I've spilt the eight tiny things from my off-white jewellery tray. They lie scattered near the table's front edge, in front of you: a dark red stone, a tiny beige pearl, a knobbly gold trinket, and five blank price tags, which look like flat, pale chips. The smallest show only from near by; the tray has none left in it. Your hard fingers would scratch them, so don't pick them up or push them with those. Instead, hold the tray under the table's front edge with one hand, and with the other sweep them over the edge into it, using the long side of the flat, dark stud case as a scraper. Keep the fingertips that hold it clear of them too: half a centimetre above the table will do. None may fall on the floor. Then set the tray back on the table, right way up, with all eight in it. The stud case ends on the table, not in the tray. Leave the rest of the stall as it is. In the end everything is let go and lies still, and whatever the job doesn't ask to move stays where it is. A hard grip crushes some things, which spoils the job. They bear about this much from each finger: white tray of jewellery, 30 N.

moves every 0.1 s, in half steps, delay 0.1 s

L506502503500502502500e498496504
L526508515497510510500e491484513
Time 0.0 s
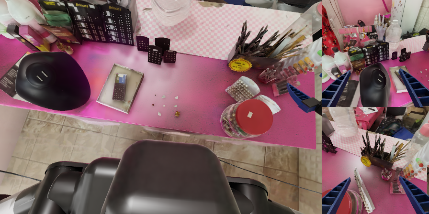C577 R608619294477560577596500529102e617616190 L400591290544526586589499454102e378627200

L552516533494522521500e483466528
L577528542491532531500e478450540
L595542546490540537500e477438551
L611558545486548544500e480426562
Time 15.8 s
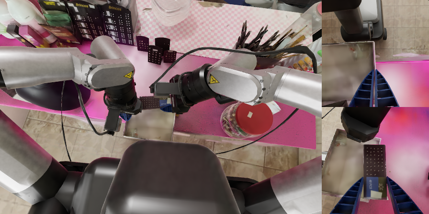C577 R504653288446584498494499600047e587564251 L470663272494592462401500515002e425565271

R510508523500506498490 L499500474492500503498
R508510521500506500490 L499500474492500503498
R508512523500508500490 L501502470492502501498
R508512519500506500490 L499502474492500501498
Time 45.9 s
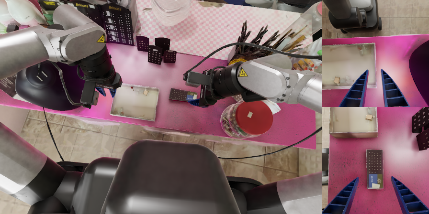C577 R533662298456589509517498599068e593563244 L453658295495596471401500515026e417568269

done
